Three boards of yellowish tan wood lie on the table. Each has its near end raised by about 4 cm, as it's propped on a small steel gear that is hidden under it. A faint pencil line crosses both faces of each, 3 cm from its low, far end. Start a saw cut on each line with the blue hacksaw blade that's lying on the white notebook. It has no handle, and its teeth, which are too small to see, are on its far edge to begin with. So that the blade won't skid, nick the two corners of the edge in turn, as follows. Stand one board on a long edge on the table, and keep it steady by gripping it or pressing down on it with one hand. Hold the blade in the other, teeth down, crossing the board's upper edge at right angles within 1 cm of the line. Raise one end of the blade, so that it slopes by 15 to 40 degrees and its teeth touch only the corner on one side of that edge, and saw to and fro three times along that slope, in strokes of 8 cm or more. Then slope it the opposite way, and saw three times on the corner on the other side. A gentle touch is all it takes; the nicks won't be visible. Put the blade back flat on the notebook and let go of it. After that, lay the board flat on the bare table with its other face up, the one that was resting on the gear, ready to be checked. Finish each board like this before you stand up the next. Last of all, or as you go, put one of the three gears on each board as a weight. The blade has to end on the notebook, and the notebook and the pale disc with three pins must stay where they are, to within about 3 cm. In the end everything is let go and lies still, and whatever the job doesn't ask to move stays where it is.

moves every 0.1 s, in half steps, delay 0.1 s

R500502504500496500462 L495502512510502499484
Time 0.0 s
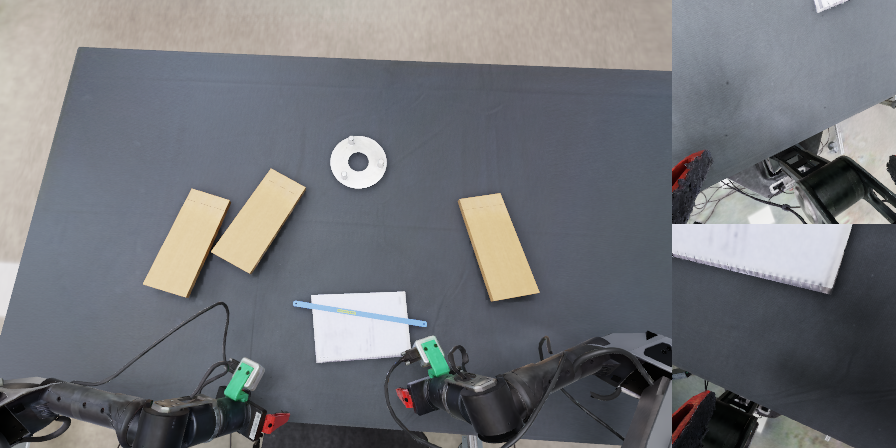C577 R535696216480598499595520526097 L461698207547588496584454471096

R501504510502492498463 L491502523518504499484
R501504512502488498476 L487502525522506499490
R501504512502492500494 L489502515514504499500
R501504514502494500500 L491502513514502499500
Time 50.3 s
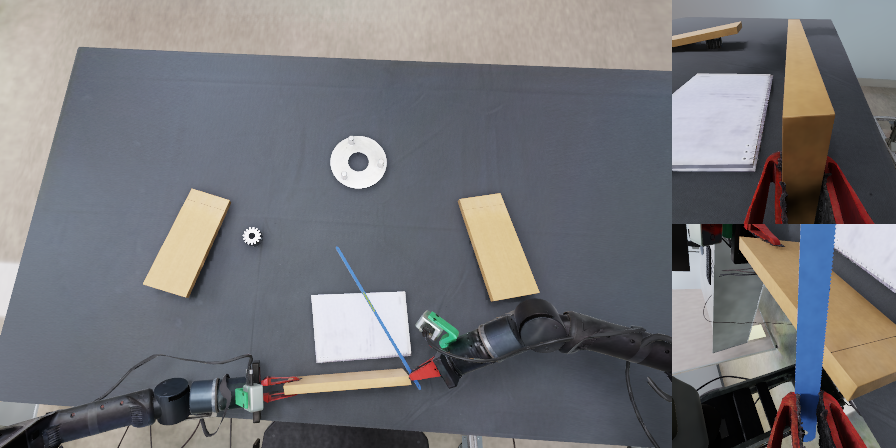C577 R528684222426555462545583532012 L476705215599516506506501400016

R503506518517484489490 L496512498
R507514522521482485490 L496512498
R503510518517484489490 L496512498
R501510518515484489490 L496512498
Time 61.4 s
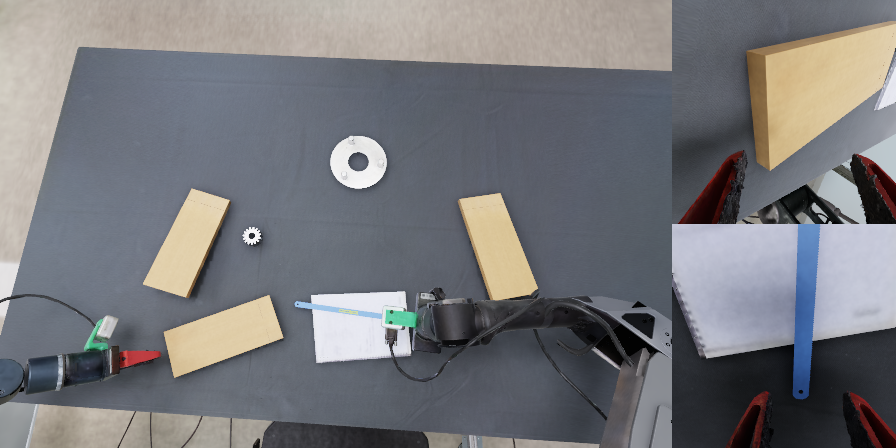C577 R538706246495600501514500599038 L401704229572569508566428522056

L496500502
L496500502
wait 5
L524480525506512508515
L545460547511524513515
L556446567519528515509
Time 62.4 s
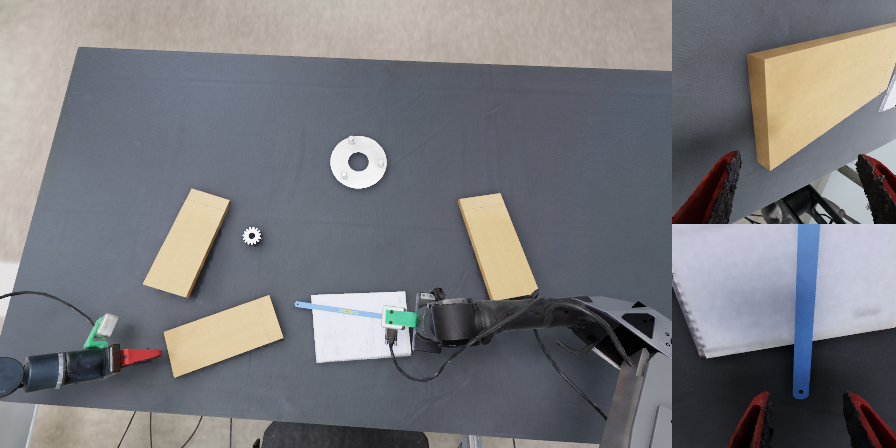C577 R538706246495600501514500599038 L402702231569572506570431520065

L557450573521526515500
L546460561519522511500
L546464559517522511500
L546466561517522515500
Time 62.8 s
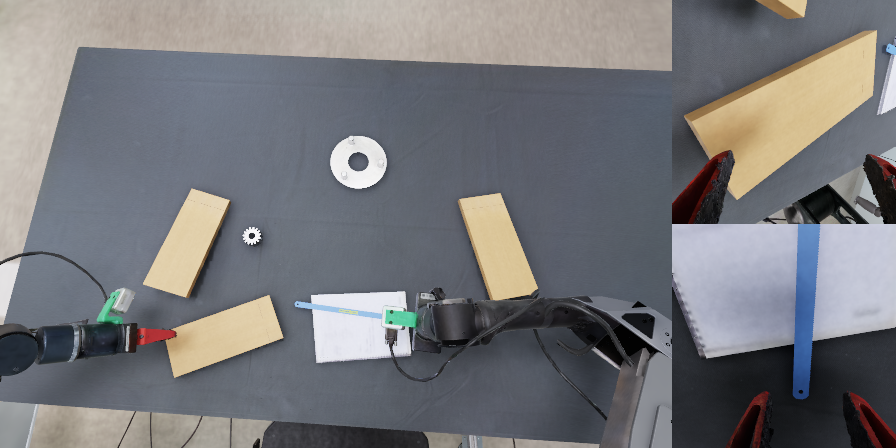C577 R538706246495600501514500599038 L410695241562579504578438503070

L543470555517520513500
L548474559517522513500
L548478561515524517500
L547480553513522513500
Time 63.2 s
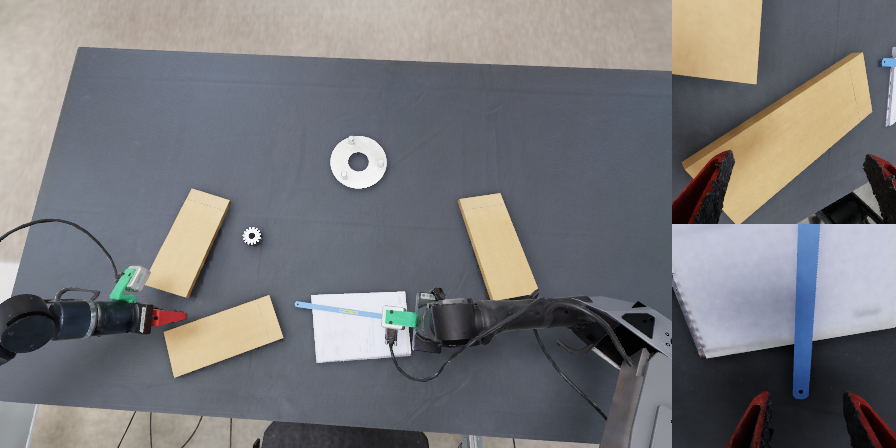C577 R538706246495600501514500599038 L416690253552586505585449487070

L550486557515522513500
L548496561515522517500
L545498551513520515500
L549502551513522513500
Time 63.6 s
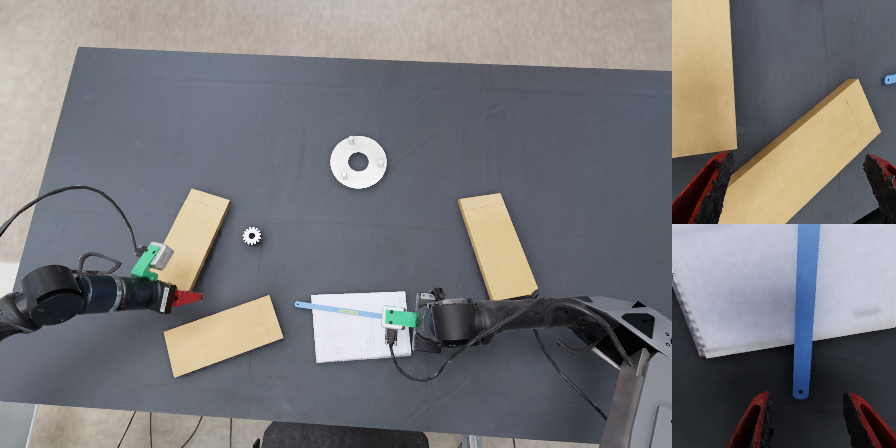C577 R538706246495600501514500599038 L423689262544590507587459473070

L550510557513522517500
L545512551511520513500
L553516549511522513500
L549526553513522515500
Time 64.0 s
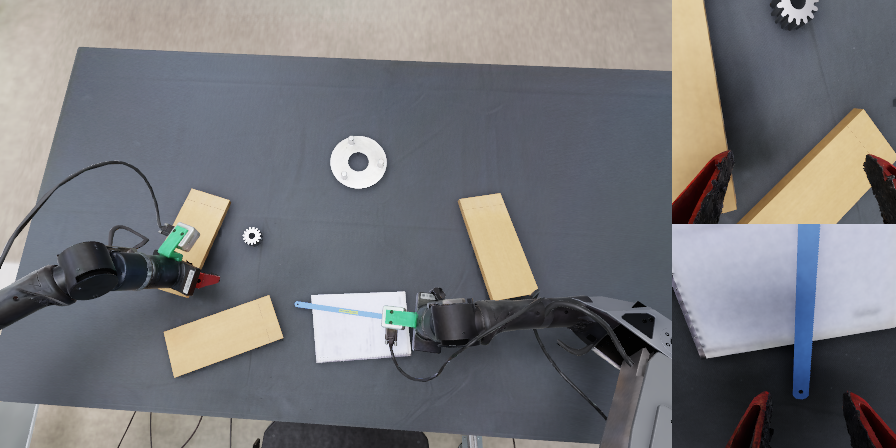C577 R538706246495600501514500599038 L429691273534593510587473459070

L549526549513520513500
L553530545511520513500
L549536545509520515500
L551540541509520513500
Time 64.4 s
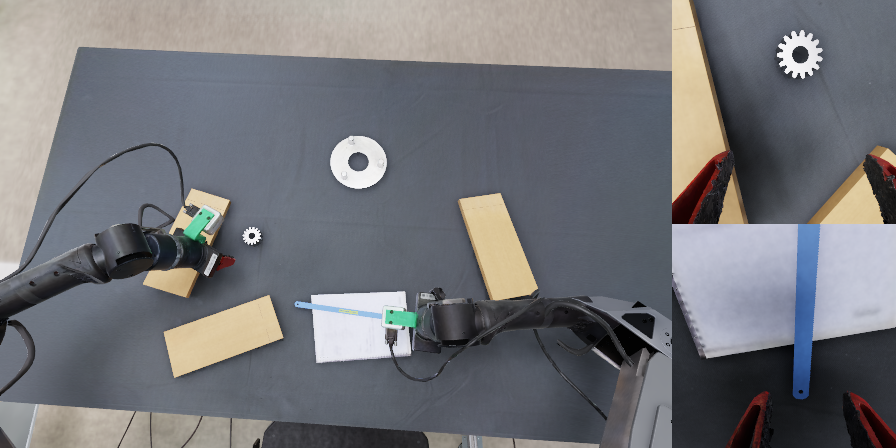C577 R538706246495600501514500599038 L436695284525595516584487447070

L541528522504514508500
L533526514502510506500
L527526516502510508500
L525526517502510508500
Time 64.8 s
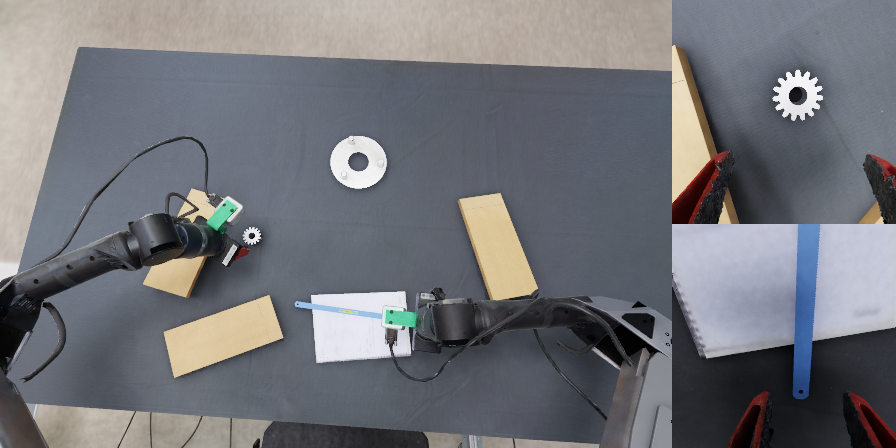C577 R538706246495600501514500599038 L440698289522596518581493442070

L527524510502510506500
L522520507502508506500
L518518505500506504500
L516516505500506504500
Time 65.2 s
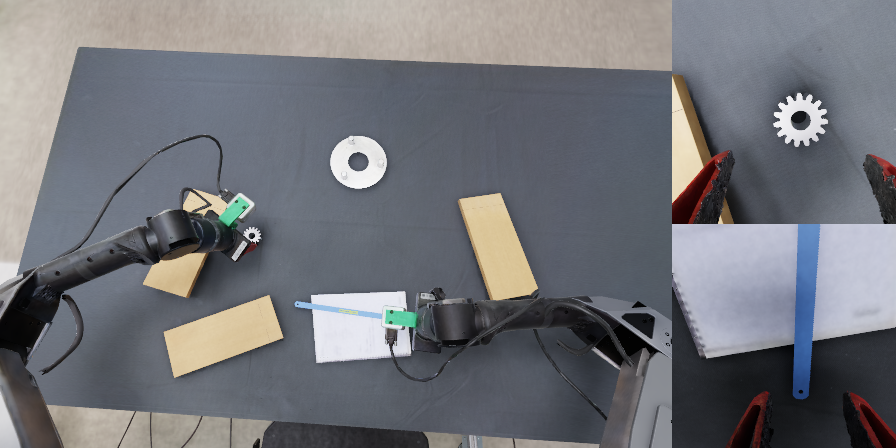C577 R538706246495600501514500599038 L444701292519596520578498437070

L514516505500506504500
L514516505500506504500
L514516503
L510512499
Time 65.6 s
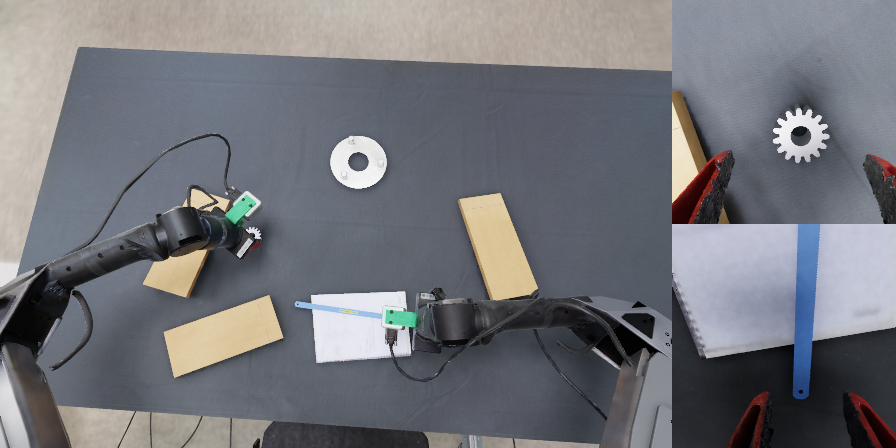C577 R538706246495600501514500599038 L445703294517596521577500436070

L508510496
L504508496
L504508496
L504508496
L504508496
L504506496
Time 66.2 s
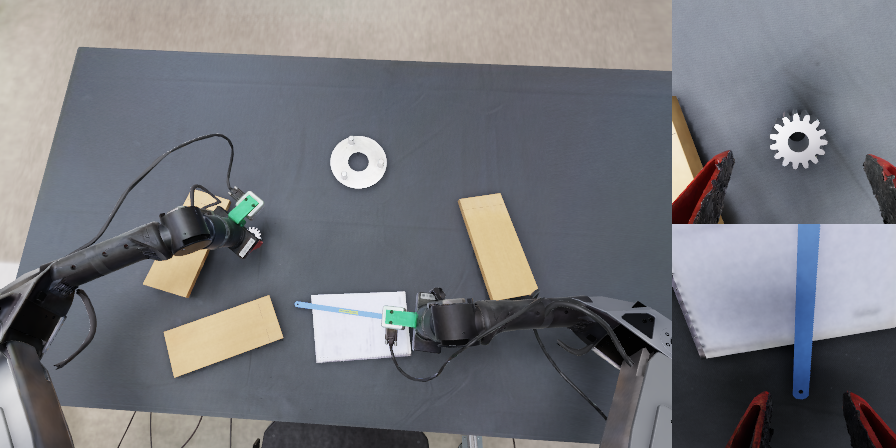C577 R538706246495600501514500599038 L446704294517596520576500435070

hold
hold
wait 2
L500522504
L502546506
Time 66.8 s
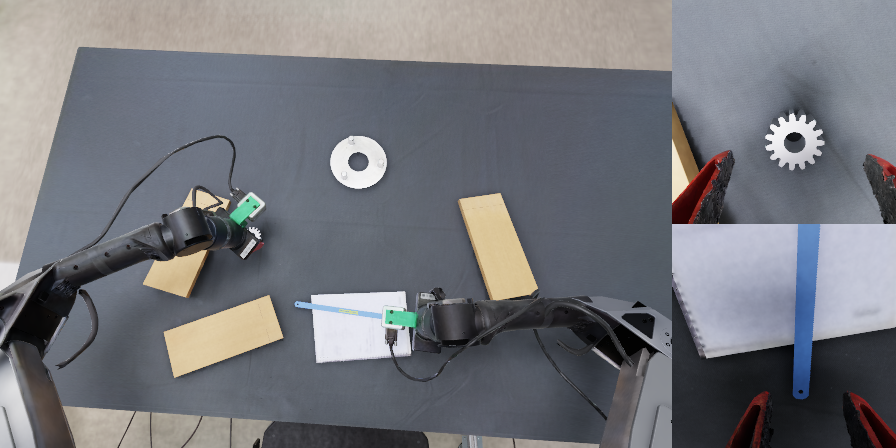C577 R538706246495600501514500599038 L446705294517597520576500435070

L506554504
L512548497
L510532499
L508524500
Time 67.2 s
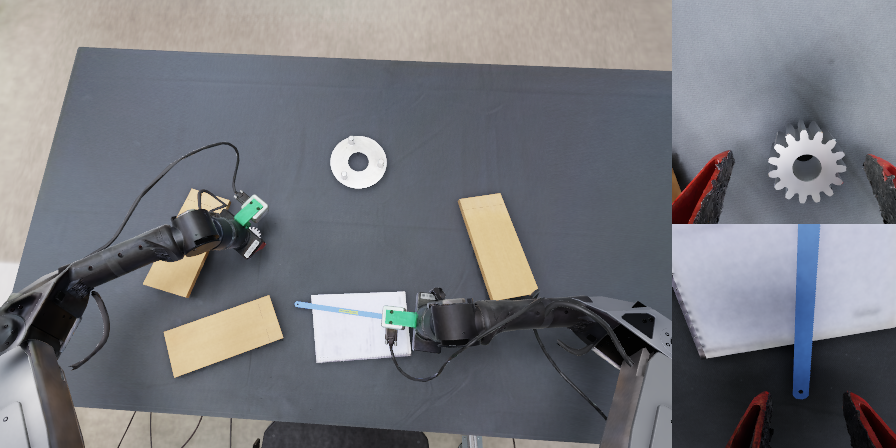C577 R538706246495600501514500599038 L446714295516597520576501435070

L506512500502500500460
L506504500502500500460
L506500500500502498460
L502498500500500498460
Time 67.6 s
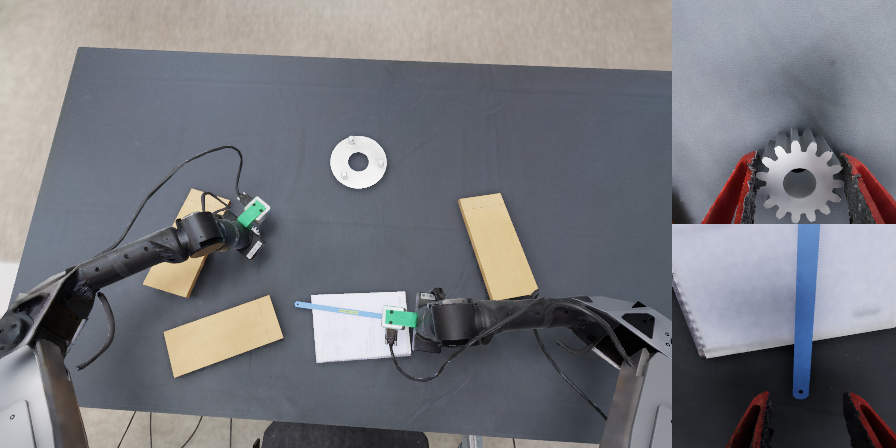C577 R538706246495600501514500599038 L446715295516597520576502435042

L502498500500500498460
L502498500500500498460
L501466490
L501434478502502500490
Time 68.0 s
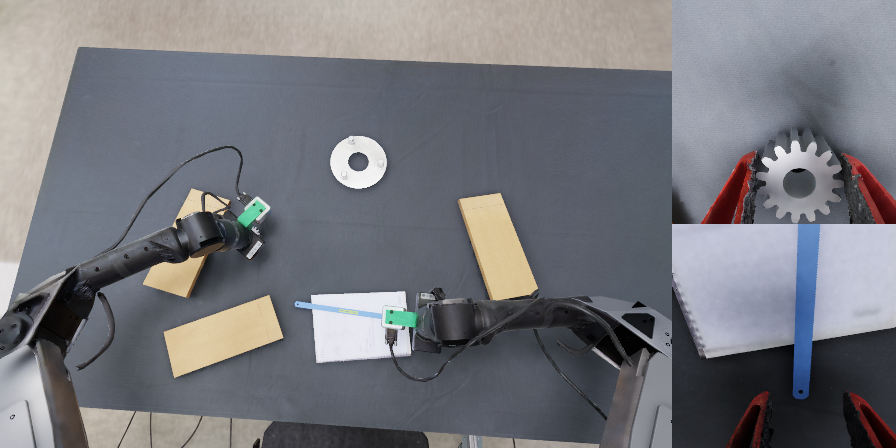C577 R538706246495600501514500599038 L447715294516597519576500435042

L494422460504506502490
L481422459508506502490
L473446446508504502490
L470464440508502504490
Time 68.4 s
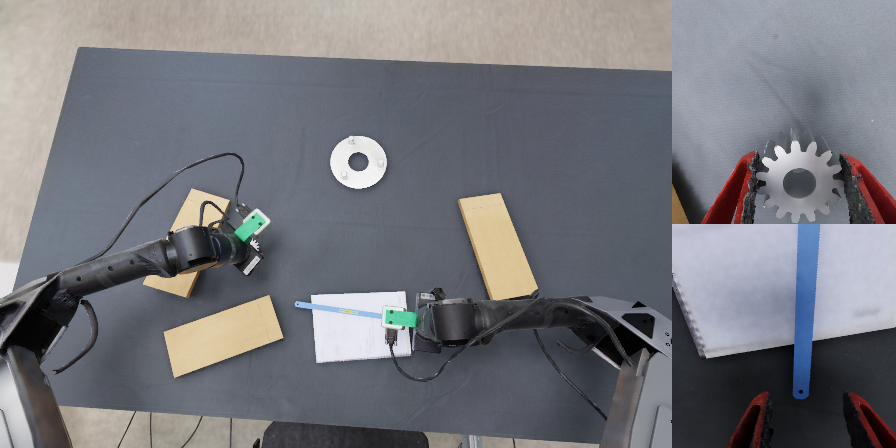C577 R538706246495600501514500599038 L448704284518597519573501431042

L472476440506502504490
L478488435
L478498429
L479502425
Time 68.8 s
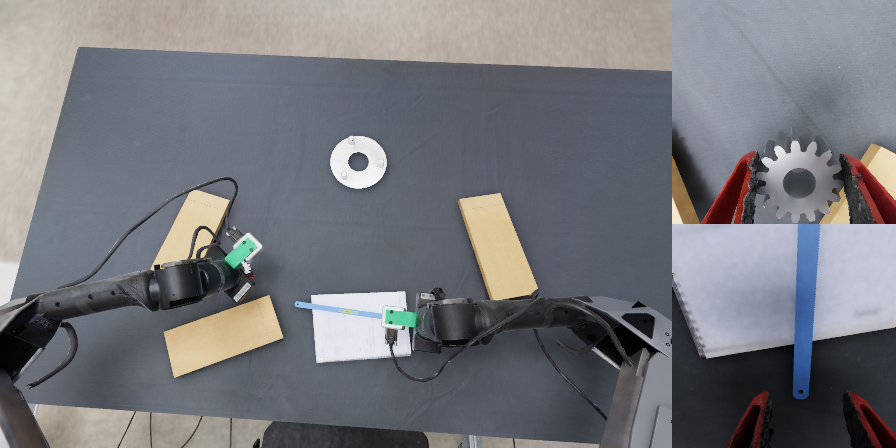C577 R538706246495600501514500599038 L445700270517596522572504430042

L483502449
L483504449
L482508443502496500490
L484512429
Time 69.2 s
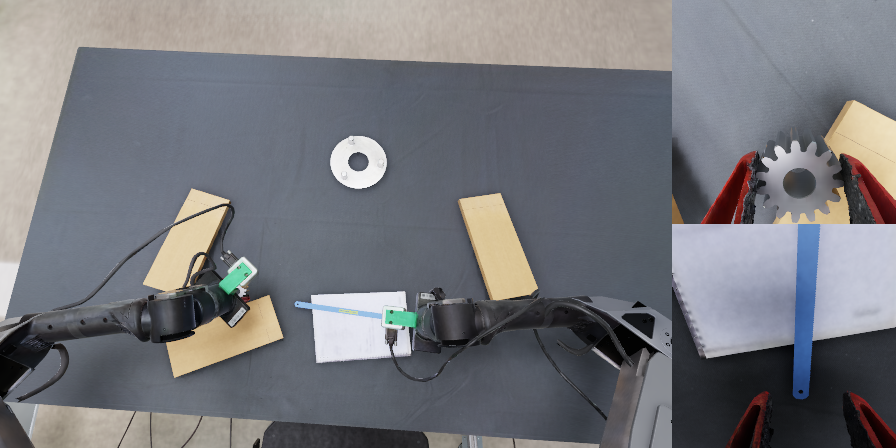C577 R538706246495600501514500599038 L444701261517596523572504431042

L482518431496496500490
L484518441494496500490
L487516453496496500490
L490510473
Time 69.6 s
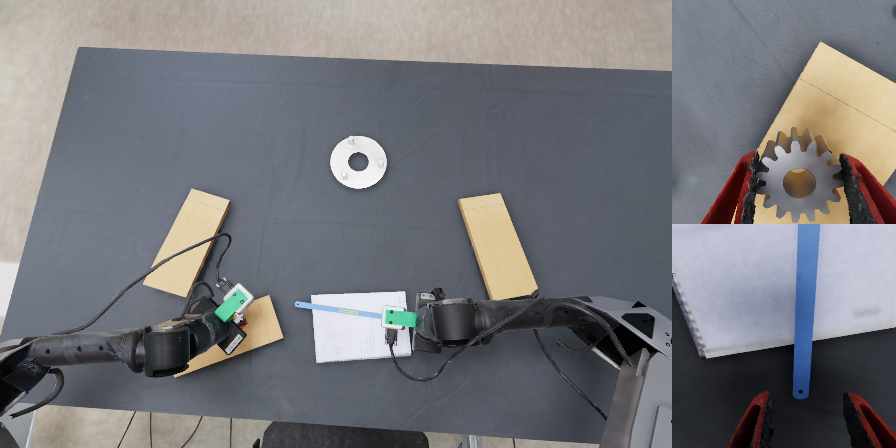C577 R538706246495600501514500599038 L442704249517596521574502433042

L491512479
L491512485500496502490
L493514480
L495512482
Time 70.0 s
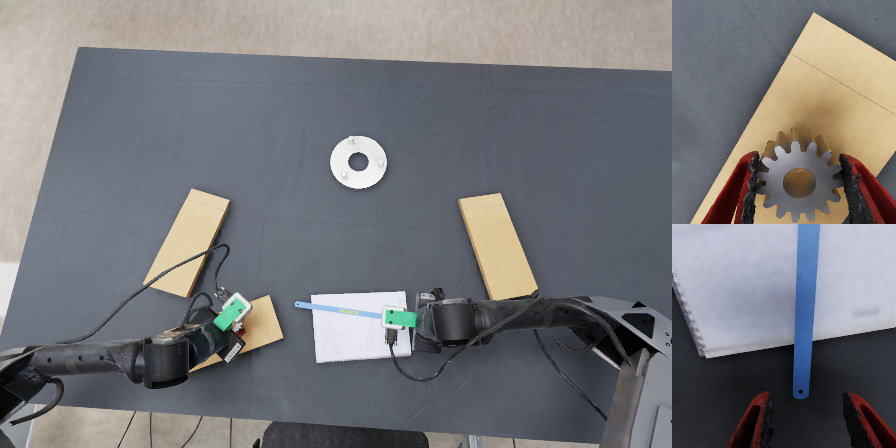C577 R538706246495600501514500599038 L441707245516596521575501434042

L495506490
L494508496
L494510500
L496514500
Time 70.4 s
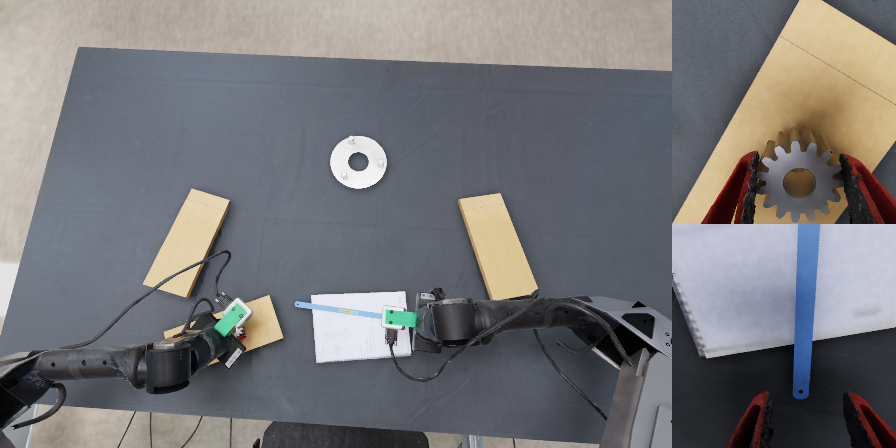C577 R538706246495600501514500599038 L441709243516596521575501434042

L496514498
L498508500
hold
hold
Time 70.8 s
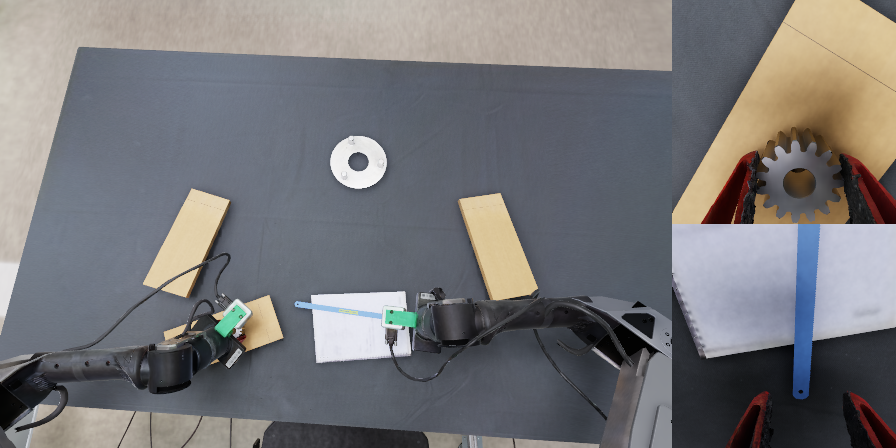C577 R538706246495600501514500599038 L440711242515597520576501435042

L500498504
hold
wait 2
L500498502500500500520
L500500502500500500520
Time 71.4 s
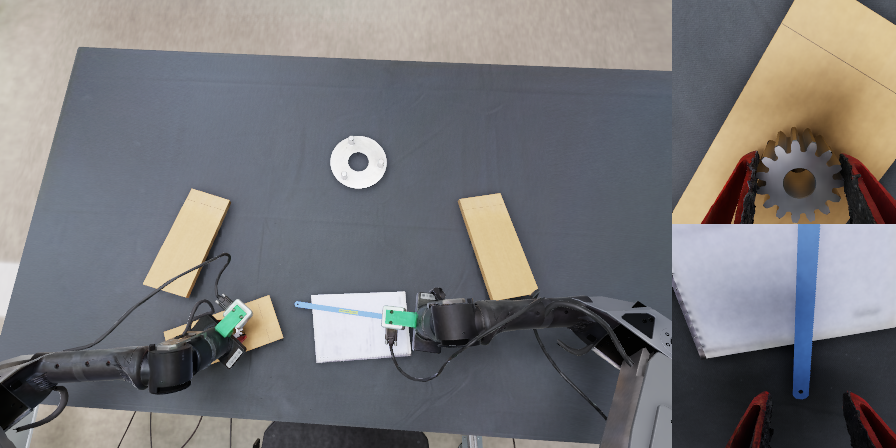C577 R538706246495600501514500599038 L440711242516597520576501435042

L500500502500500500517
hold
hold
hold
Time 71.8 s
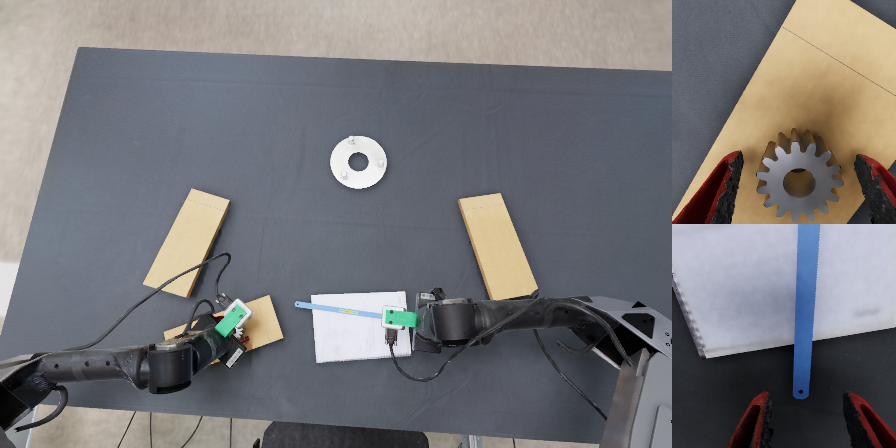C577 R538706246495600501514500599038 L440711243516597520576501435060

hold
L500464500498498498500
L500430502
L493420510502496496500
L485430513502492494500
L477450509497484488521
